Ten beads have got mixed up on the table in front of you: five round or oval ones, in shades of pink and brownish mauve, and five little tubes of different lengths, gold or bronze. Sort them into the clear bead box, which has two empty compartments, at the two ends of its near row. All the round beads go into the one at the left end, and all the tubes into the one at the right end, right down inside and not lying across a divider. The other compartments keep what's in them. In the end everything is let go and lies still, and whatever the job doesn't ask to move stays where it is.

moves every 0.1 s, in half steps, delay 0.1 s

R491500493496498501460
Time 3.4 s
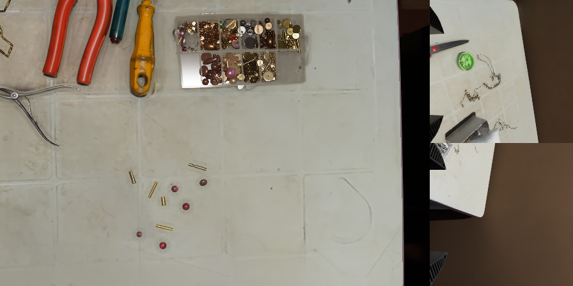C595 R582637295473523593596498529094e575637157 L416645291520558579596502474095e430641176

R480502487492494503460
R459502474487488506460e540484485
R446504465481486508460e551480483
R429510454475482505460
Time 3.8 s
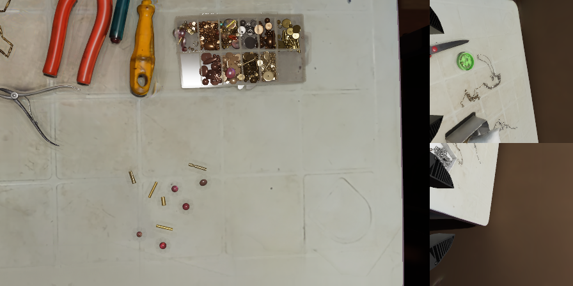C595 R577638291467529590594504533053e579636155 L416645291520558579596502474095e430641176

R418508449473480504469
R409510441469478502482
R406510437468478500493
R404510435468482498500
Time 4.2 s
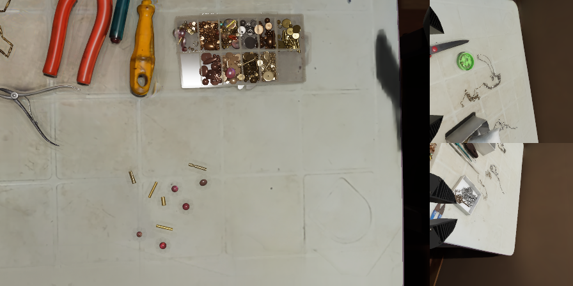C595 R561641280455547576589515543019e585634156 L416645291520558579596502474095e430641176

R406514435469486494500
R404516435471488492500e527496554
R404516435471490490500e574470566
R410532419462494483500e589458576
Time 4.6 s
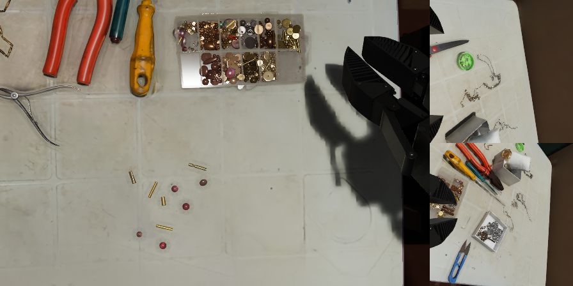C595 R543645268450562561585522547018e587634165 L416645291520558579596502474095e430641176

R400538400455496478500e607440589
R386546376445500472500e605432605
R384560355434506467500e585436620
R393582336423514457500e545454627
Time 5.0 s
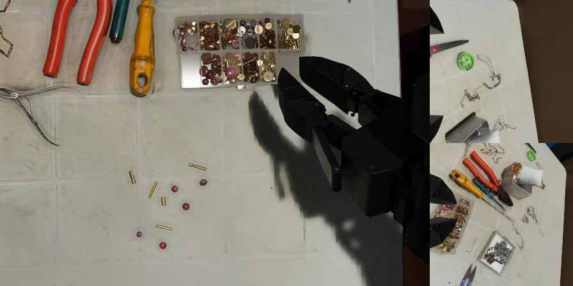C595 R528646263451568555585522548018e596630174 L416645291520558579596502474095e430641176

R403606321414520448500e530446651
R412624311411524442500e522418697
R427634311414526436500e492388737
R451634324420532433500e454366754
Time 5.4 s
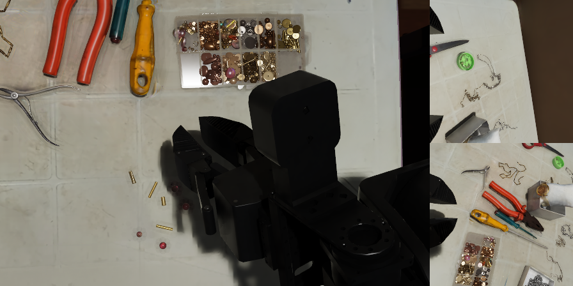C595 R505650248459583537589528535018e599623194 L416645291520558579596502474095e430641176

R471636339429536428500e408372738
R498630365441536428500e391390697
R518620395455534431500e385412650
R529588437475524448500e410438597
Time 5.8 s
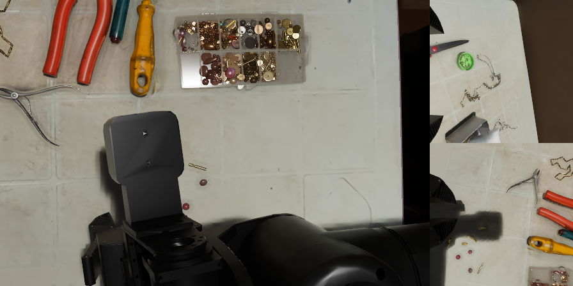C595 R492664226482598507598517513018e589612222 L416645291520558579596502474095e430641176

R518544474492510473500e447464547
R503514492497502492500
R500504498
hold
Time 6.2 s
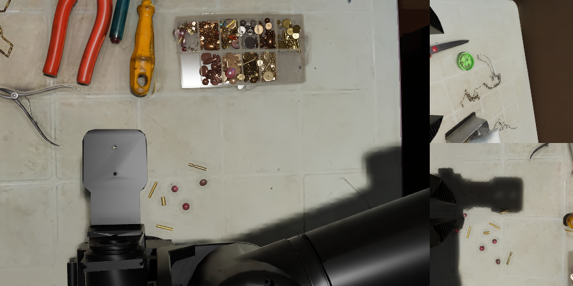C595 R494672220499600500600501505018e578604233 L416645291520558579596502474095e430641176

hold
hold
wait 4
R501504504
R503508508
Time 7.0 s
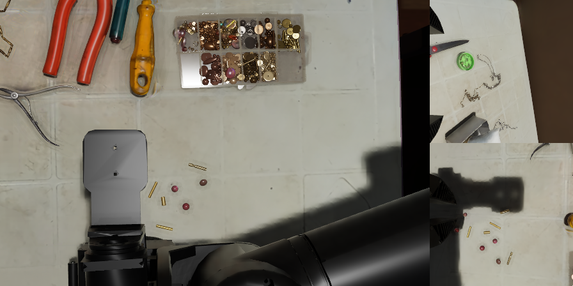C595 R494672220500600500600500505018e578604233 L416645291520558579596502474095e430641176

R506510513e497470520
R507510511e495460526
R506508515
R503506508
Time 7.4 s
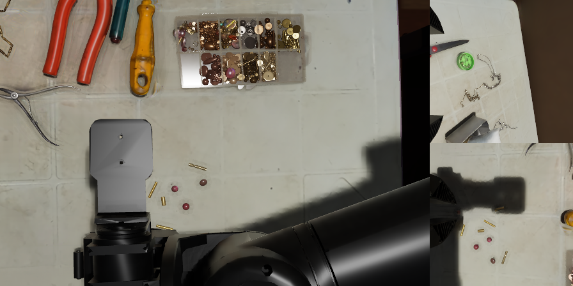C595 R495674222499600500600501505018e578599236 L416645291520558579596502474095e430641176

R501508504e490474517
R502512502e485468520
R501512504
R500512500
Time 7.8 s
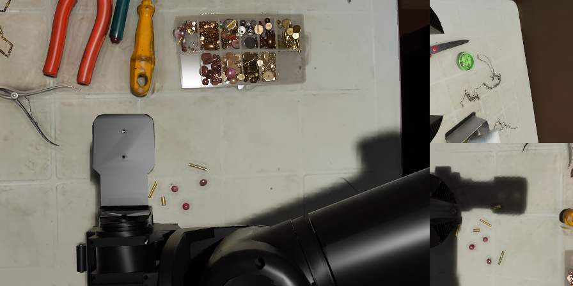C595 R496676223499600500600501505018e577595238 L416645291520558579596502474095e430641176

R500512500
R498512500e484480512
R498510498e482476516
R501508504
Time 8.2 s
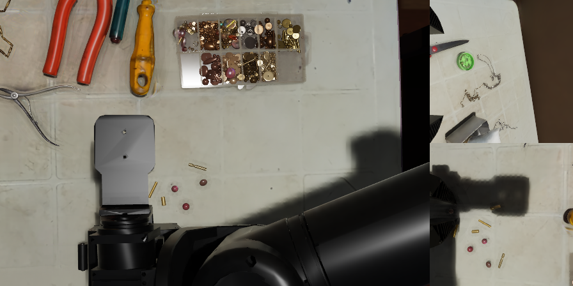C595 R495679223499600499600501505018e576594239 L416645291520558579596502474095e430641176

R500510500
R500510500
R498510498
R498510498e489492507
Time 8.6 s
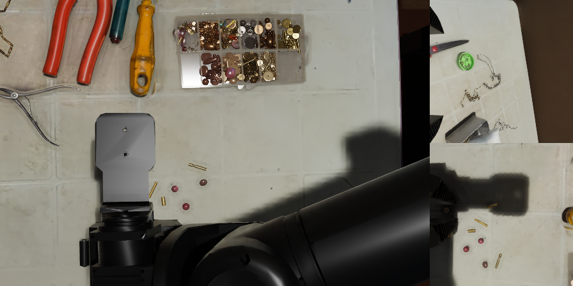C595 R496680223500600500600500504018e575592240 L416645291520558579596502474095e430641176

R498510498e487490506
R500500500
R500500500
hold
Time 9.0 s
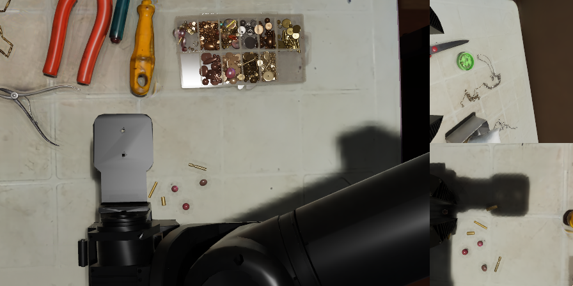C595 R495681223499600500600501505017e573591241 L416645291520558579596502474095e430641176

hold
R500500500500500500482
R500498500500500500482
R502500498500500500489
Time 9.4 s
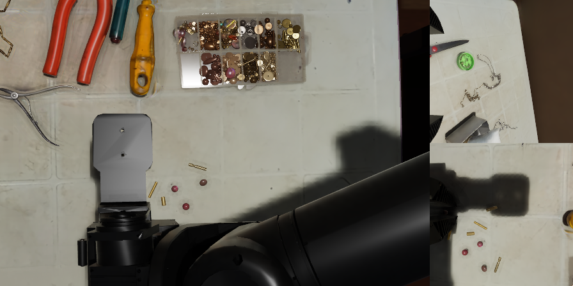C595 R495681223499600500600501505011e573591241 L416645291520558579596502474095e430641176

R500500498
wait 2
R501482504
R503464506
R506450543
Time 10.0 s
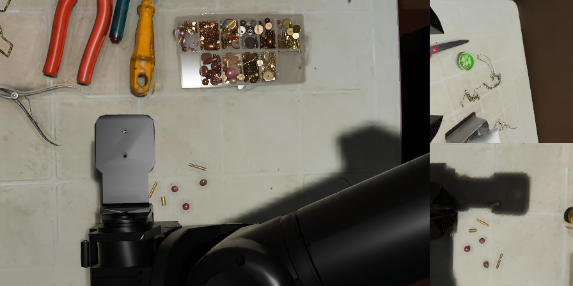C595 R496680223500600499600500505005e574590241 L416645291520558579596502474095e430641176

R510446574
R517464613
R521482628
R530490637
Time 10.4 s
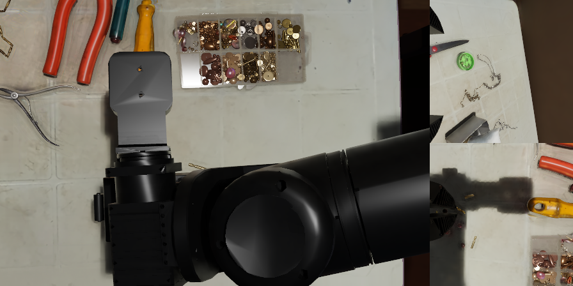C595 R501673238500600498600500506005e580582242 L416645291520558579596502474095e430641176

R530492637
R524494622e504502499
R520496606e498514498
R510506572
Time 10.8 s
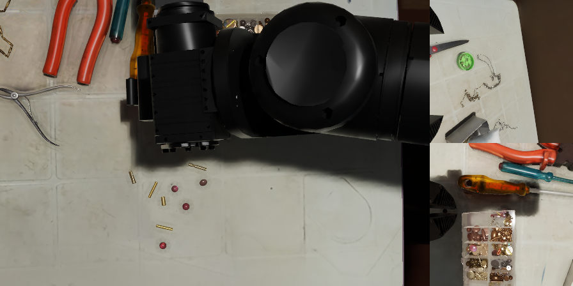C595 R507673262500600499600500506005e582578242 L416645291520558579596502474095e430641176

R505512551
R497512524
R496510512
R494504501e498516498
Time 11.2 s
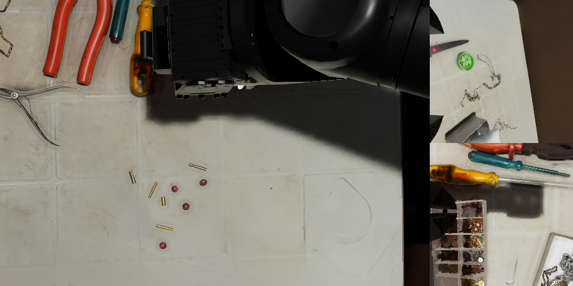C595 R509675271500600500600500505005e581580242 L416645291520558579596502474095e430641176

R496500499e501514496
R494496501
R493494505
R493494505
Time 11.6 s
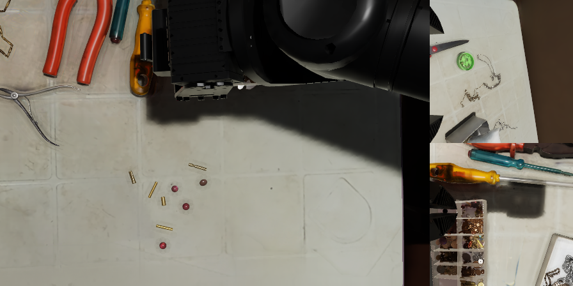C595 R509676270500600499600500505005e581582242 L416645291520558579596502474095e430641176

R493494505
R496496503
hold
hold
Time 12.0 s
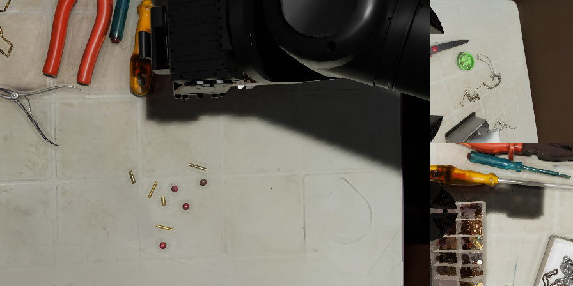C595 R509676271499600500600501505005e581582242 L416645291520558579596502474095e430641176

hold
hold
R500500500500498500514
R500500500500498500506
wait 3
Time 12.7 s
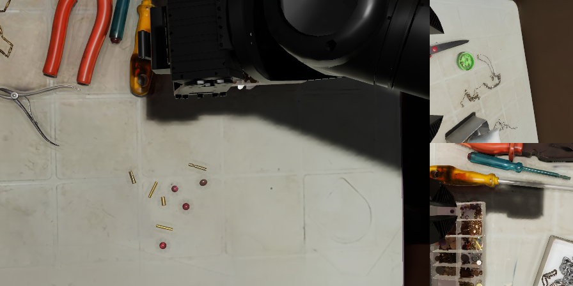C595 R509676271499600500600501506011e581582242 L416645291520558579596502474095e430641176

hold
R499488490500500500509
R500476482500500500509
R500480452500500500507
R500490425
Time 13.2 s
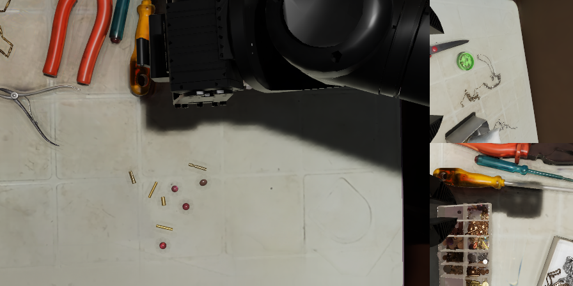C595 R509673268500600500600500505017e583581241 L416645291520558579596502474095e430641176

R500500397
R503504385
R504506377
R504506377
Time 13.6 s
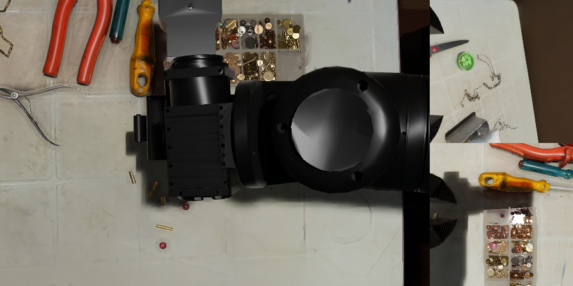C595 R508672249499600501600501505019e589584238 L416645291520558579596502474095e430641176

R505508400498496498500
R507510420
R504512454
R506516473
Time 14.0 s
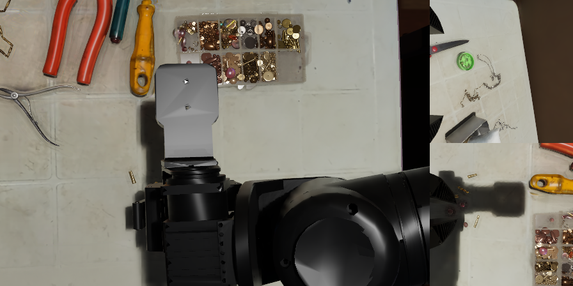C595 R508673233499600501600501506019e590588236 L416645291520558579596502474095e430641176

R506512489e495490505
R503508490e495488507
R504502497
R505502495
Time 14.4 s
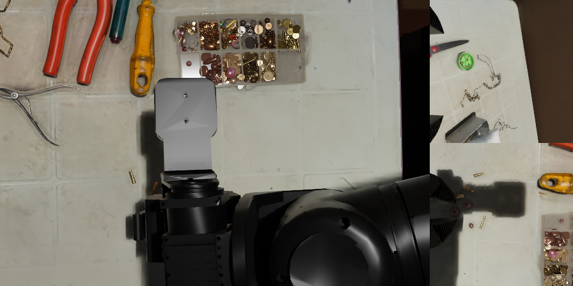C595 R508674231499600501600500507019e590587236 L416645291520558579596502474095e430641176

R505502495
R505504495
R504502497
hold
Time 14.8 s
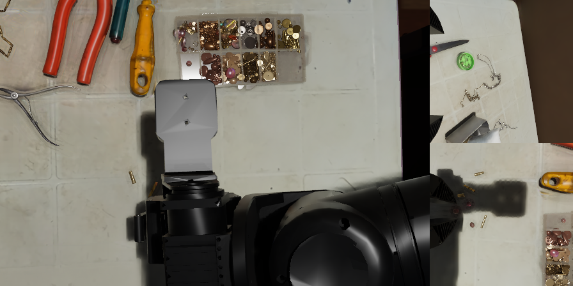C595 R508674230500600501600500507019e590587236 L416645291520558579596502474095e430641176

hold
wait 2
R500512500
R500524498
R500530498
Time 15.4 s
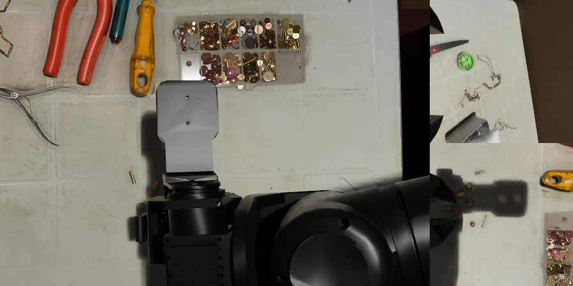C595 R509676230500600501600500507019e589588236 L416645291520558579596502474095e430641176

R499528496
R498520498e489494507
R498512498e489488509
R501506504
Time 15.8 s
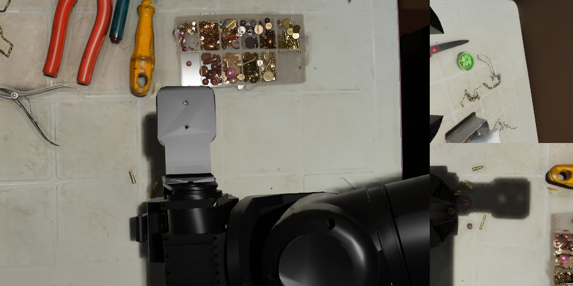C595 R508680229500600500600500507019e588589237 L416645291520558579596502474095e430641176

R500504502
R498502500498500500481
R498502500498500500481
R498500502500500500488
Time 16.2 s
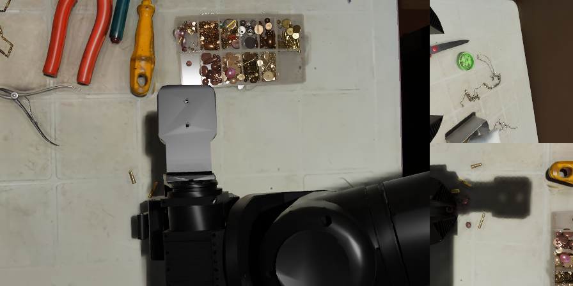C595 R509681229500600500600500506009e587588237 L416645291520558579596502474095e430641176

R498500502500500500494
R498500502500500500494
R497500504500500502494
hold
Re496492503
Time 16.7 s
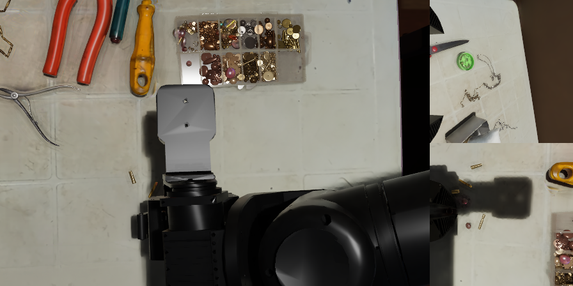C595 R509681229500600500600500507006e587588237 L416645291520558579596502474095e430641176

Re495494505
hold
hold
hold
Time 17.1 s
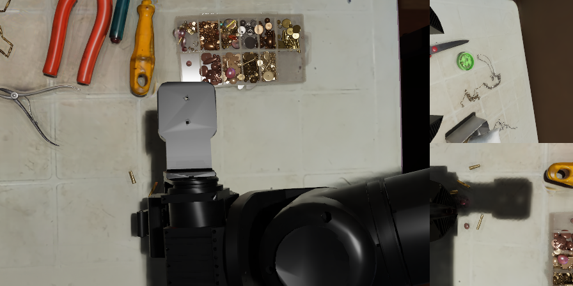C595 R509681230500600500600500506006e587587238 L416645291520558579596502474095e430641176

R500482502
R499464506
R496452542
R496448576
R497466615
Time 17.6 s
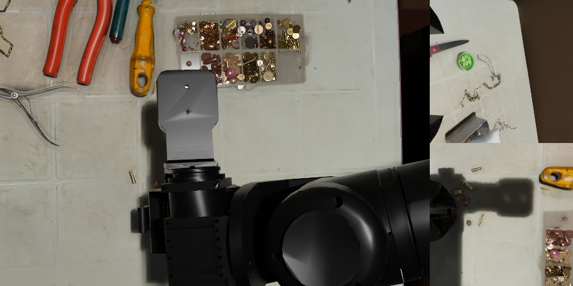C595 R509675233501600498600500507006e588583239 L416645291520558579596502474095e430641176

R497484631
R498494623
R496496608
R496506576e481518504
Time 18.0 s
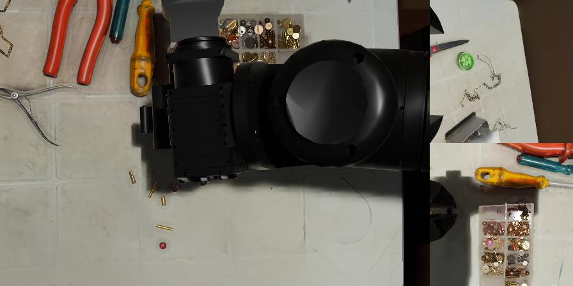C595 R510673256500600499600500507006e586578241 L416645291520558579596502474095e430641176

R497512552e488526500
R495516522
R494508511
R494502503
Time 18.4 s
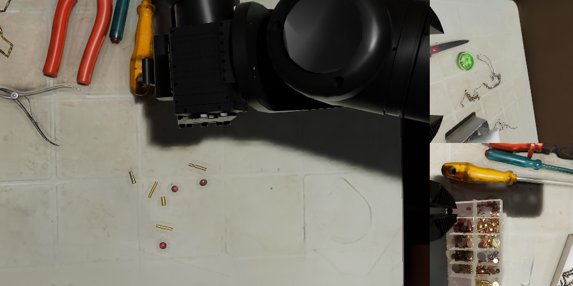C595 R510675265500600499600500506006e583580241 L416645291520558579596502474095e430641176

R494498501
R494498501
R496498501
R496498503
R496496501
R496498501
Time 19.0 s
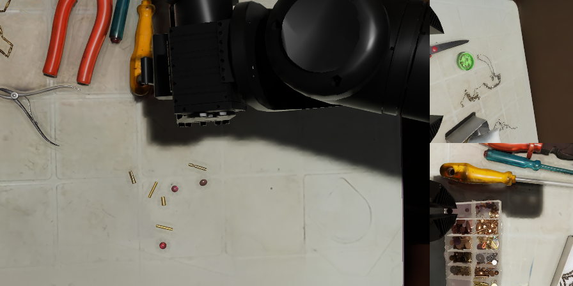C595 R509676265500600499600500506006e583581241 L416645291520558579596502474095e430641176

hold
hold
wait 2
R500500500500500500514
R500500500500500500506
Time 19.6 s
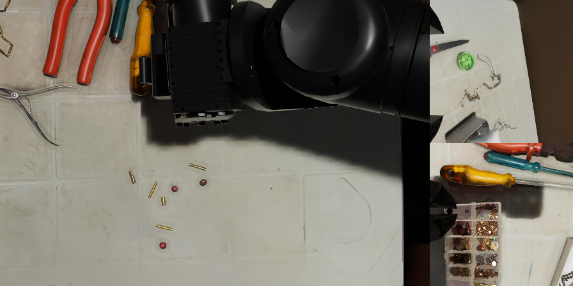C595 R509676265500600499600500506007e583581241 L416645291520558579596502474095e430641176

hold
hold
hold
hold
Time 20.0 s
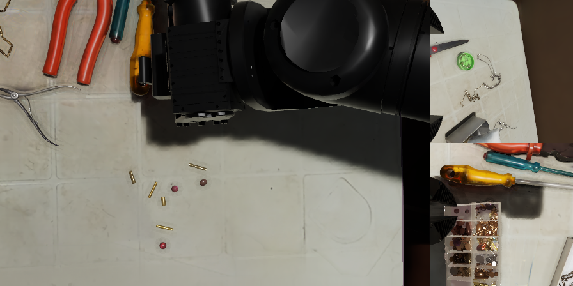C595 R509676265500600499600500506012e583581241 L416645291520558579596502474095e430641176

R501488492500500500507
R502476482500500500507
R509480451500500500505
R512490425
R518500399
